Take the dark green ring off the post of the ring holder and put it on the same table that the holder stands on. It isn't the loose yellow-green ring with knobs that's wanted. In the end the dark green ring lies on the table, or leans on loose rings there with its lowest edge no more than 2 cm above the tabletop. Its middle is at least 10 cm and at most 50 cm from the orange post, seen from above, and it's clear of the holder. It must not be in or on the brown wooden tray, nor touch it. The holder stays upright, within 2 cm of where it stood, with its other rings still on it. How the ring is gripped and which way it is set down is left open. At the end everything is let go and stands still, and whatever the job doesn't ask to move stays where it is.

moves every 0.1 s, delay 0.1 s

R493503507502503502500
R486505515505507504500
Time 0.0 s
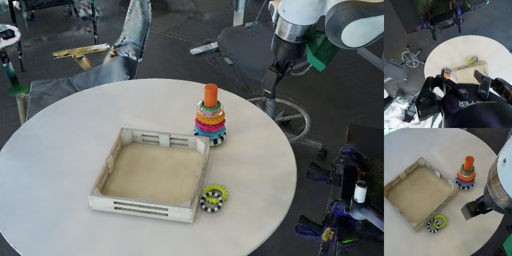C538 R554660489492597521444514418088e674569456

R473511530510513509500
R463517543514519512500
R455523552517523514500
R450527556517525515500
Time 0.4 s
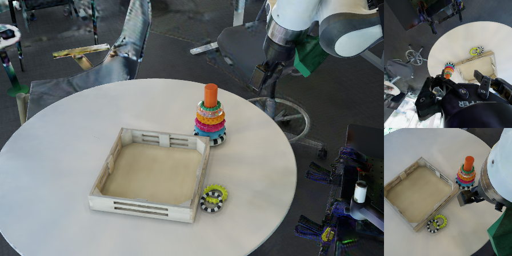C538 R545663499486593535431516430088e667568456

R447530557517526516500
R444530557517527517500
R442532557516527518500
R441534556516527519500
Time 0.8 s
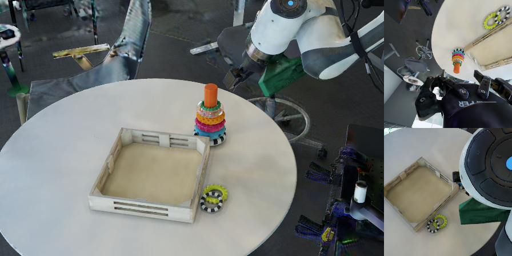C538 R533671517485580558413517454088e649567462

R445538553515526519500
R450541550514525518500
R460537538510520515500
R470532527508516512500
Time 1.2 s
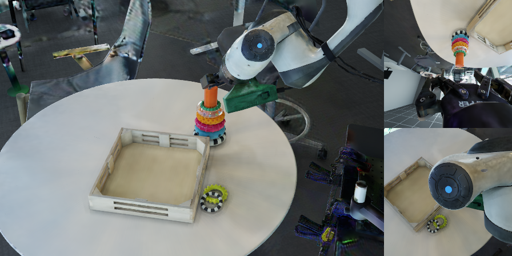C538 R522682532488567573403506478088e631571478

R479519515505510508500
R486507507503506505500
R490498504503503503500
R494494504503502502500
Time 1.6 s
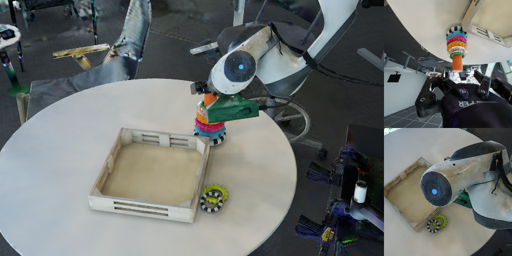C538 R518689535490565575401501485088e622575486

R496494504503501501500
R497495504
R497497503
R498499502
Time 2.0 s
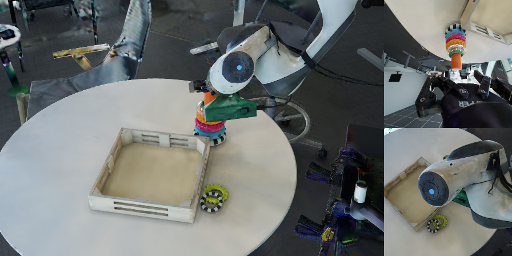C538 R517687535490564577401501486088e622575486

hold
hold
hold
hold
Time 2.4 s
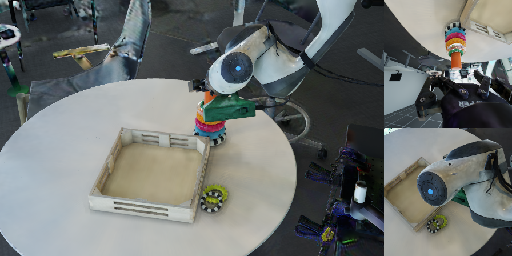C538 R517687536490563577401501486088e621576486

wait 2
R500507504
R500515508
R499527514
R499536517
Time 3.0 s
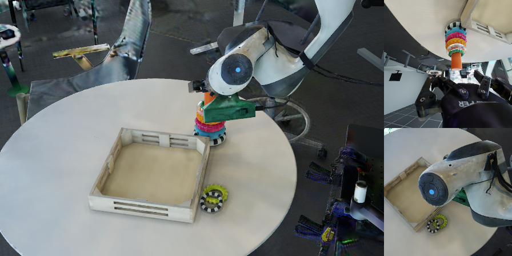C538 R517690538490562578401501486088e620577488

R497541518
R495543518
R494536514
R493530510
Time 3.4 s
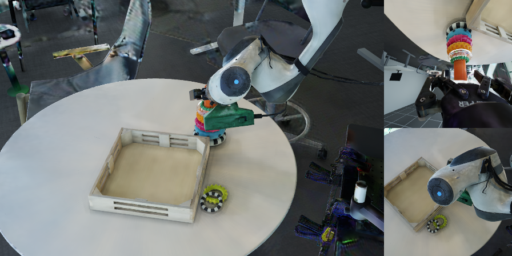C538 R518701544491562578401502487088e615581493

R493521506
R494516503
R495509501
R496505500
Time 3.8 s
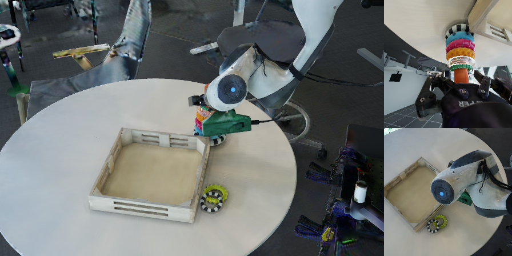C538 R517707546491562578401502487088e612585497

R497502499
R497501498
R498501498
R498501498
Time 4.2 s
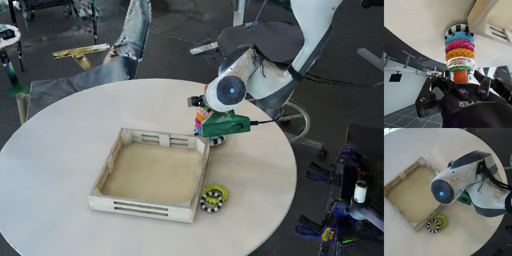C538 R516707546491562578401501487088e611585497

R499502499498500501460
R500502499499500500460
R501500500499500500462
R501500500500500500472
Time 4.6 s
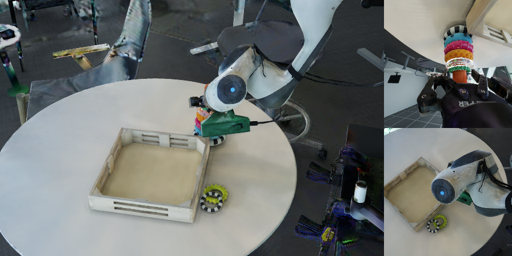C538 R515707546490563577401500487067e611585497

R502500499499500500481
R503501498499500499488
R503491498499500499488
R503481498499500499488
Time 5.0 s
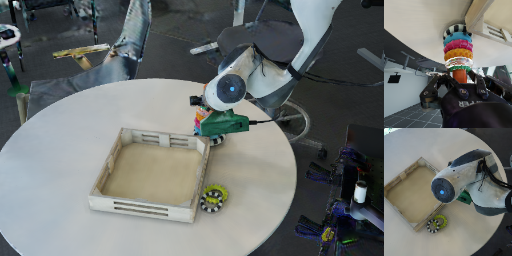C538 R515707546490563577401500487060e612585497

R503468498
R505457498
R506450498
R507447498
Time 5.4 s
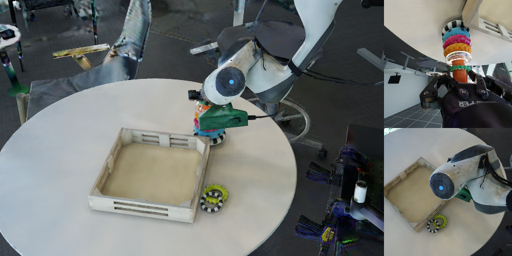C538 R514699547489563577401498487060e614582494

R509453497
R511460496499499497490
R513475496499499497490
R514487496499499496490
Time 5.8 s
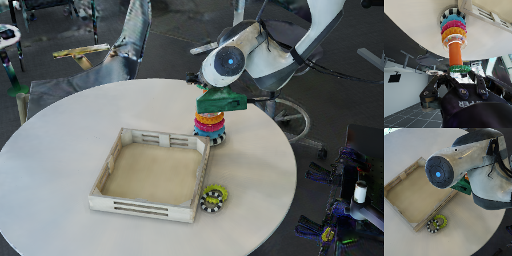C538 R512686547488562577401497487060e619578490

R515495496499500496490
R514499496498500496490
R513499496498500496490
R512498496498500496490
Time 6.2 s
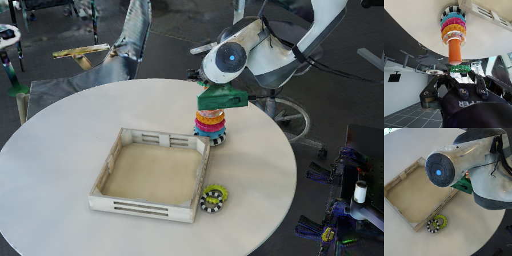C538 R513686547489563577401498487060e620577489

R510497497499500497490
R508496498
R505497499
R502498499
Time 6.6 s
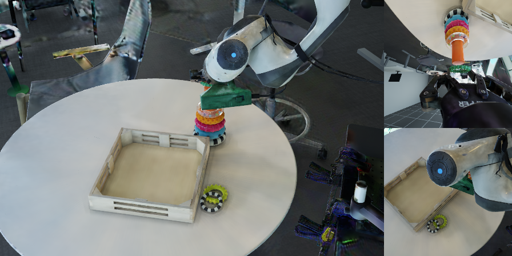C538 R516685546490564576401501487060e621576489

R500500500
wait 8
R505501494499500500490
R511501488497500500490
R524501476495500499490
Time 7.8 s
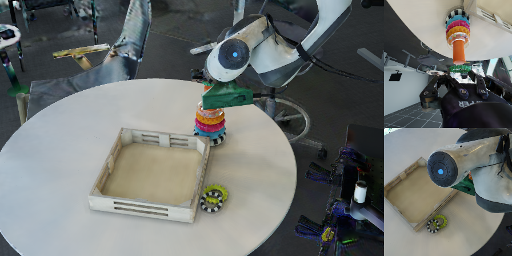C538 R517686545491564576401501487060e623575487

R534500466493499499490
R547503455492499499490
R557506449491499499490
R560521450491499499490
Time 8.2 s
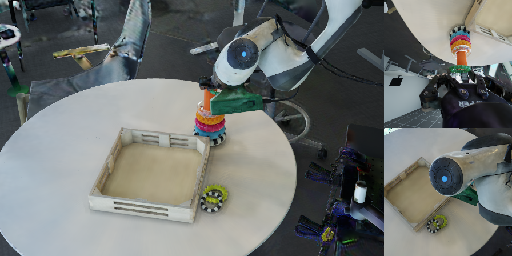C538 R526689533492572569401501488060e627572483

R559534453490499499490
R549550463490499499490
R539563471489500500490
R526572480490501501490
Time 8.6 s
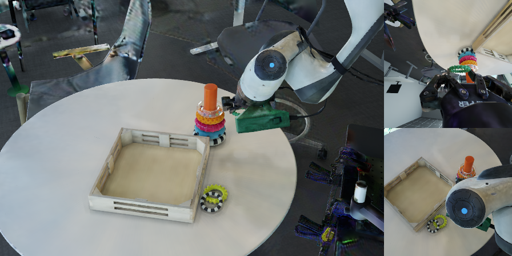C538 R541702520494579561401503486060e631570479

R515579487491501501490
R506579492493501501490
R500577494495501501490
R494563496496501502490
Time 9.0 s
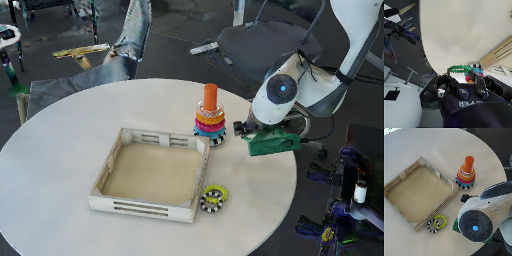C538 R547722518495582556401503486060e624575487

R490551497498501502490
R489535499
R489523500
R490513501502501503490
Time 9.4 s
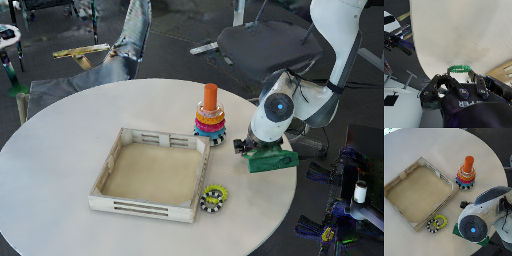C538 R547735516495584553401503486060e615581495

R492508502502500503490
R493505502502500503490
R494503502502500502490
R494503502502500502490
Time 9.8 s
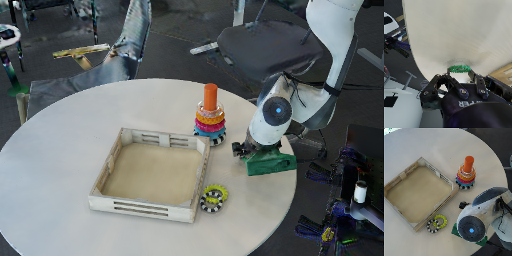C538 R546736516495584553401502486060e614583496

R495503502
R495503501
R496503501
R497502501
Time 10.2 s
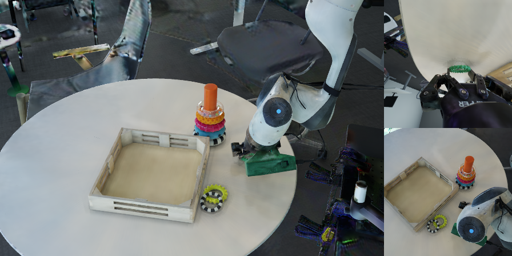C538 R545736517493584554401501486060e613583496

R498501501
hold
hold
hold
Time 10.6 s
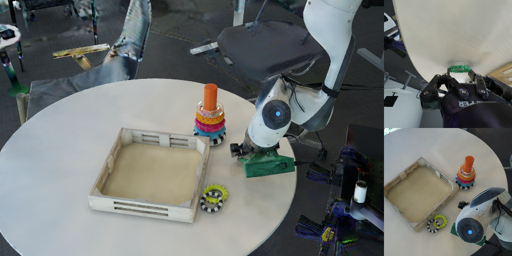C538 R545737517493583555401501486060e612584496

R501499500500500500528
R501498500500500500528
R501489498500500500528
R501480496500500500519
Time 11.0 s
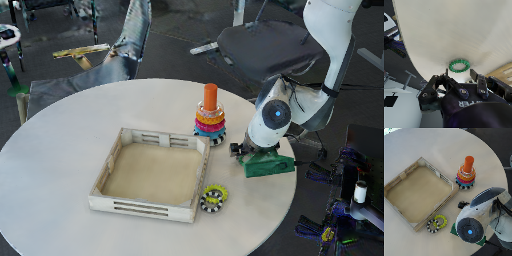C538 R545737517493583555401501486078e613583495

R502463492500500500510
R504448487
R507437483
R511433481
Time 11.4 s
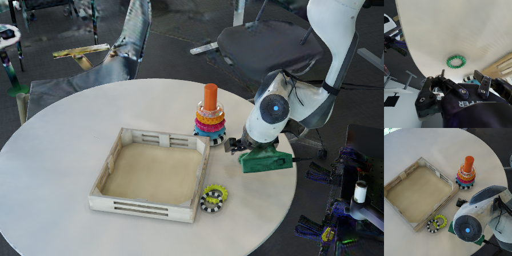C538 R543728515493583555401500488088e617579491

R513442484
R515452487
R515469492
R514483495
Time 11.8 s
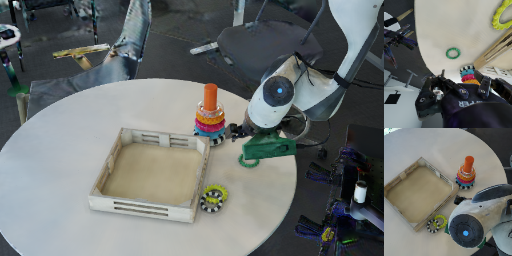C538 R543714511493582556401500488088e626573481

R512492497
R510496497498499498500
R508497497498499498500
R507497497498499498500
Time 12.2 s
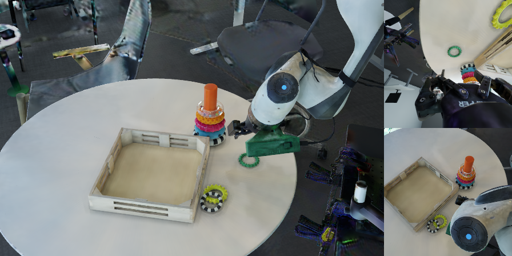C538 R545713511493582556401500488088e629571479

R505496498
R504496499
R503497500
R501498500
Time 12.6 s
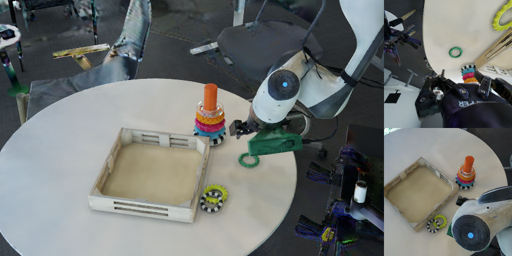C538 R546712510494583555401501487088e630571478

hold
hold
hold
hold
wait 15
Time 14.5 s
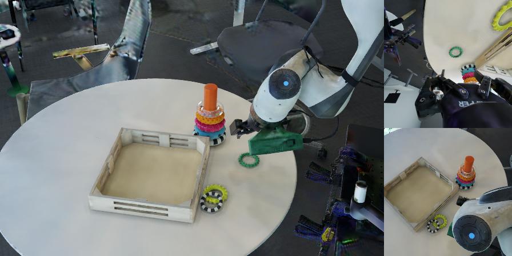C538 R546712510494583555401501487088e631570478

done
